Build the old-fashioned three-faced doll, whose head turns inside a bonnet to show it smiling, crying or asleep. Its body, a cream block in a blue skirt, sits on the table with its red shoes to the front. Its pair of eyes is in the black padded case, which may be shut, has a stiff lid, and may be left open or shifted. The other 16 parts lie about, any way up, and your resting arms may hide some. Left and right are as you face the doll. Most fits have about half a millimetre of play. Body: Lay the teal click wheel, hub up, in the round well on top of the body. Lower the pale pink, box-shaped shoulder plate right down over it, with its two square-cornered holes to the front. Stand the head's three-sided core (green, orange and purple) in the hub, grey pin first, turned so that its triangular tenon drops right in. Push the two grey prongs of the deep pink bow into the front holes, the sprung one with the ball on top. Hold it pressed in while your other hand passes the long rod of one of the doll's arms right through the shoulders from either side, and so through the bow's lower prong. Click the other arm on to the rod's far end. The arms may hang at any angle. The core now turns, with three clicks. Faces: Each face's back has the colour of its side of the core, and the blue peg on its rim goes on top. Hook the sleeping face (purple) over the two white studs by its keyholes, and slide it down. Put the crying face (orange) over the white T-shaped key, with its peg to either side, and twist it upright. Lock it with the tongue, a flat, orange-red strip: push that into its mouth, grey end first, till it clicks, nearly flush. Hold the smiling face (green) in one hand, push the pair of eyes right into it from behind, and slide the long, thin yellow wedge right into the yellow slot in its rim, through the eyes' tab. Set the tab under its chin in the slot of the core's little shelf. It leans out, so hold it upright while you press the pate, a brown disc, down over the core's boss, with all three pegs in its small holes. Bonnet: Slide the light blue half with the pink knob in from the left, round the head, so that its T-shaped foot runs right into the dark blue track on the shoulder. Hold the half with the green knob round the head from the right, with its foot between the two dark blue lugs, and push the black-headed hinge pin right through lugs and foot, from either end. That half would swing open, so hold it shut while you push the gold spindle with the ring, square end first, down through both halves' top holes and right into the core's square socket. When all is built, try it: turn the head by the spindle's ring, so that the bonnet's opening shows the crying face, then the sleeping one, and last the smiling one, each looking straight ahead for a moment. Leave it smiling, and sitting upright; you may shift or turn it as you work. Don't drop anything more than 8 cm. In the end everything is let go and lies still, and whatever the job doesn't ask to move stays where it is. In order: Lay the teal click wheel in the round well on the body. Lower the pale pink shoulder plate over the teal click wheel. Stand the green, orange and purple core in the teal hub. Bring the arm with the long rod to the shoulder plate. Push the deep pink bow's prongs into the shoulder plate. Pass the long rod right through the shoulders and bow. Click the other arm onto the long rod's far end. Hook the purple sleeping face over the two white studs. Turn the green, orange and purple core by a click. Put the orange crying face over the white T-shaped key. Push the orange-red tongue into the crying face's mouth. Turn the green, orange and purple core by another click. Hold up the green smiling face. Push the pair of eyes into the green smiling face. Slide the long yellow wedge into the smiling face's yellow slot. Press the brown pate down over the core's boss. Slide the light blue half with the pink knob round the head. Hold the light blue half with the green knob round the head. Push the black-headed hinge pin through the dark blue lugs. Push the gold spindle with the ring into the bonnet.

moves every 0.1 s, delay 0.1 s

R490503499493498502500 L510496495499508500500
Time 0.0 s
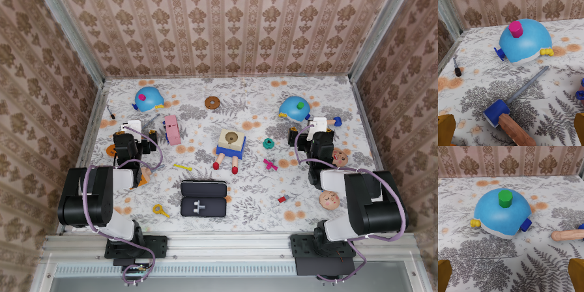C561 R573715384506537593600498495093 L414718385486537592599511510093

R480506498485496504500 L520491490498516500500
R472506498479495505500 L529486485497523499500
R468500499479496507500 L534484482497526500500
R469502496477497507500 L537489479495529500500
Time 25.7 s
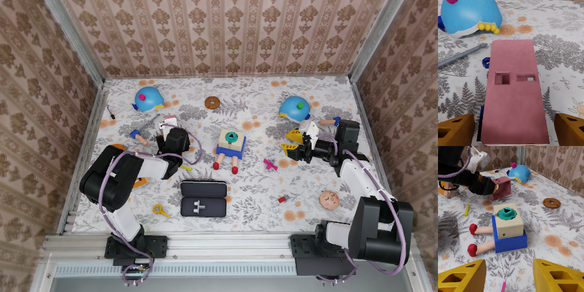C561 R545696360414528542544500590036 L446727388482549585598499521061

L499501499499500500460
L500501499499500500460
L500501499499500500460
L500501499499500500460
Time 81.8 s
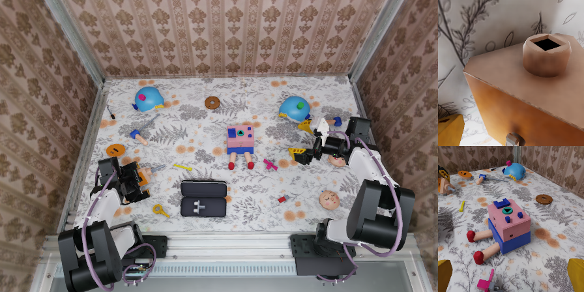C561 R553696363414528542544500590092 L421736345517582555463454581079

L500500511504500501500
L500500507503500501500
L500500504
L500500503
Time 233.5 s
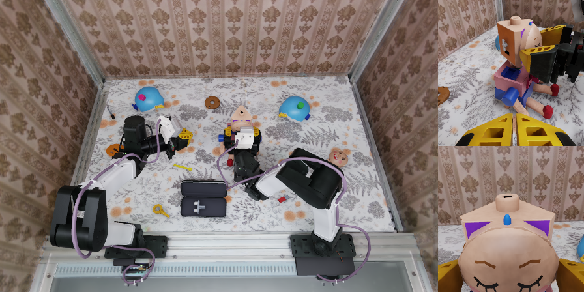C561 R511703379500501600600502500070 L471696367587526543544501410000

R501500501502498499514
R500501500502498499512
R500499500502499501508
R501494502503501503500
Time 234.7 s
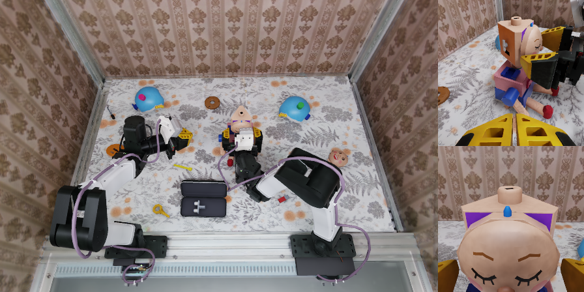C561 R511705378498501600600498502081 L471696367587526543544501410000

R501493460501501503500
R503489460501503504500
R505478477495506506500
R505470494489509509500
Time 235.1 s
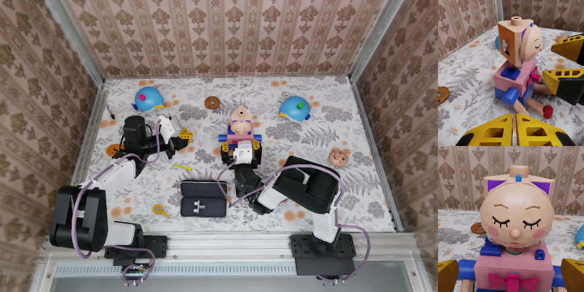C561 R510707367495503600600496505081 L471696367587526543544501410000

R505470507482512509500
R501478512478512506500
R505494513474515501500
R510502512471517497500
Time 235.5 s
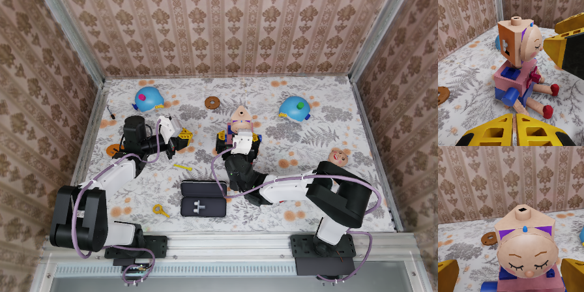C561 R506694369500513599599511499081 L471696367587526543544501410000

R512497510472520498500
R513492509474523498500
R514496508475525496460
R517503505474527493460
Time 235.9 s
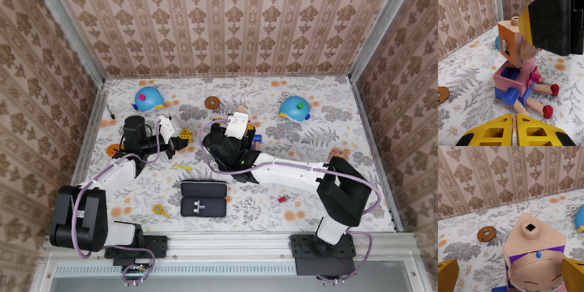C561 R504688376511531594597515484072 L471696367587526543544501410000

R520503503476529491475
R523498501478530491495
R525497495483525490500
R528500489487518490500
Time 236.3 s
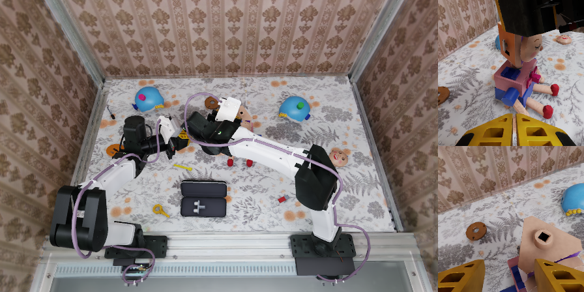C561 R500686382528546584592513463038 L471696367587526543544501410000

R531502484490512488500
R529503483493507488500
R520498488496504491500
R515497492498503493500
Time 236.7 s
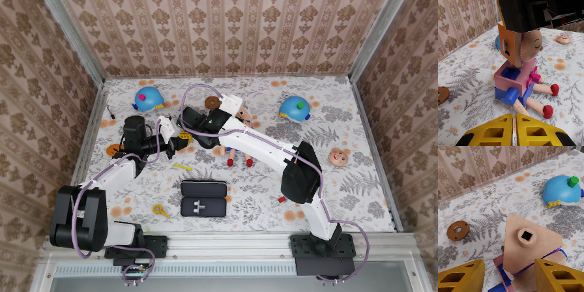C561 R504687380538551577588507452038 L471696367587526543544501410000

R513496493499503493500
R511495495499502494500
R509496496499501494500
R507498497499500494500
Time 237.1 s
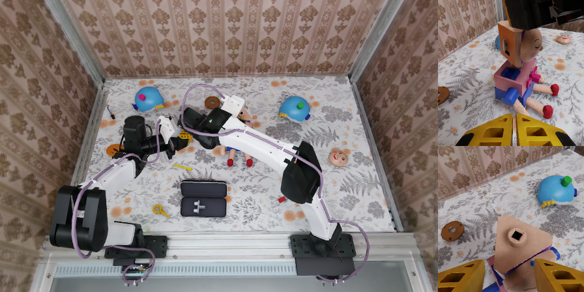C561 R506687379540552575587505450038 L471696367587526543544501410000

R505498498500500495500
R503498500501500497500
hold
hold
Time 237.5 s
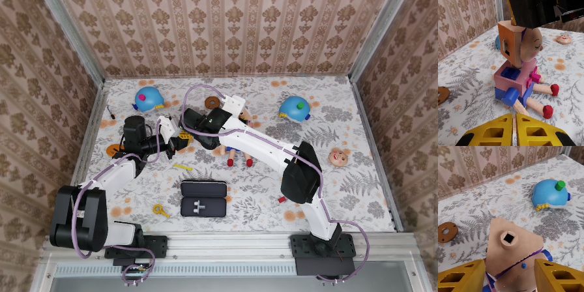C561 R508686378543551575587501450038 L471696367587526543544501410000

hold
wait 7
R502503504499500500500
R504504508499501499500
R505505511
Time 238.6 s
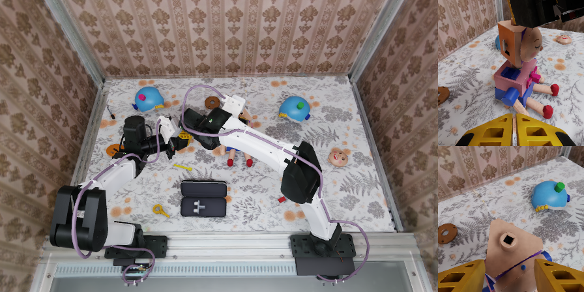C561 R508686379543550575587501450038 L471696367587526543544501410000

R506506513
R504508512
R502509510
R501509508
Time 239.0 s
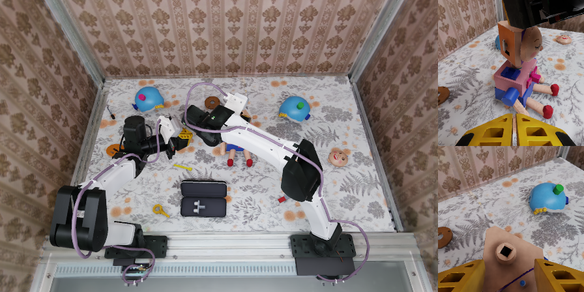C561 R510688382545550574586499449038 L471696367587526543544501410000

R501507508
R502506508
R503504509
R503502510
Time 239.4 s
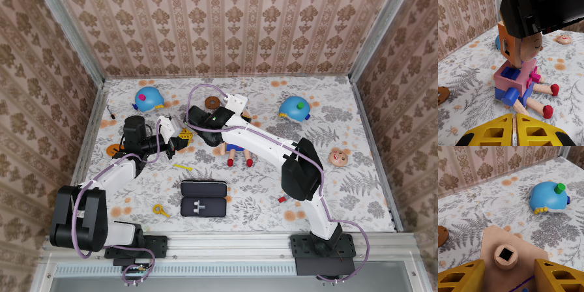C561 R511691384545550574586498449038 L471696367587526543544501410000

R503502509
R503502506
R503502503
R502502501498500503500
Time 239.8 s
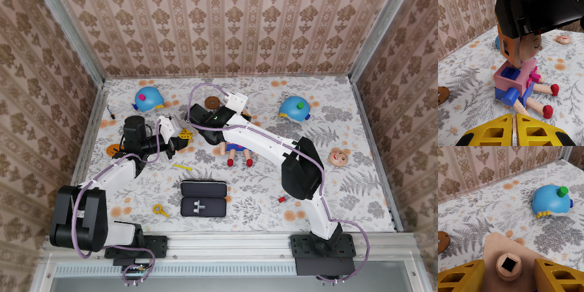C561 R511691386546548575586499449038 L471696367587526543544501410000

R502501500497500503500
R502502500497500503500
R502501500497500503500
R502502500497500503500
R501502500497500503500
R501502499497499502500
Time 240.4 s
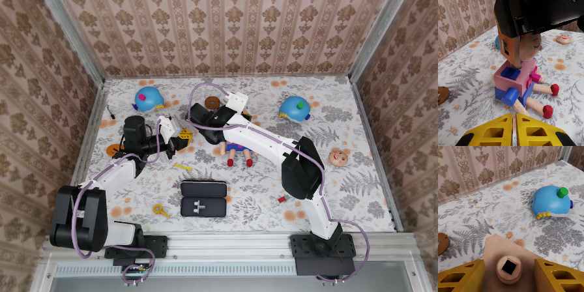C561 R512691387546547575586500448038 L471696367587526543544501410000

R500501498497499502500
R499501498
R499501498
R499501499
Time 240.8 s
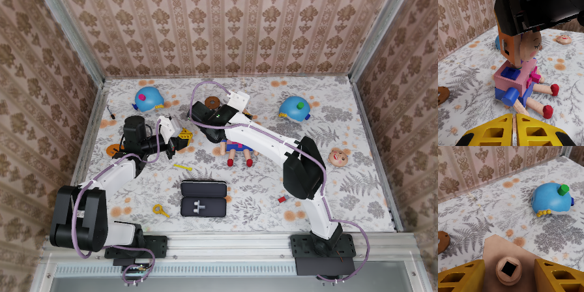C561 R512692387545550574586500448038 L471696367587526543544501410000

hold
R499501499500500500462
R499501499500500500462
R499501499500500500482
